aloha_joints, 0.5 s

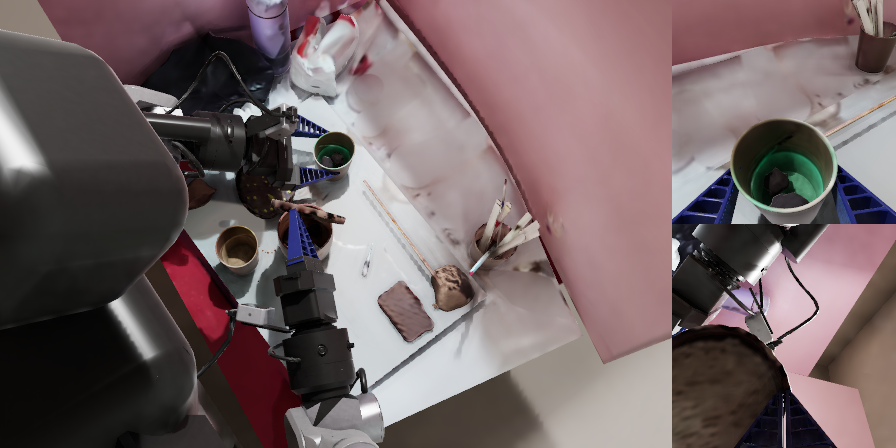R joints -39 -32 104 -65 124 66 -31, 277 45 211, 36 93 9, -36 6 93, 4. L joints -12 29 -43 -59 21 -23 82, 409 137 68, 80 -50 -34, -53 -85 0, 62. Camera 124 -250 1208, 19 24 -95, 81 -58 1
[-0.213, 0.506, -0.745, -1.034, 0.374, -0.410, 1.437, 0.60, -0.684, -0.551, 1.811, -1.136, 2.171, 1.152, -0.535, 0.04]

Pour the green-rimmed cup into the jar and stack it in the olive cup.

[-0.213, 0.506, -0.745, -1.034, 0.374, -0.410, 1.437, 0.58, -0.576, -0.699, 1.597, -1.654, 1.747, 0.755, -1.010, 0.00]
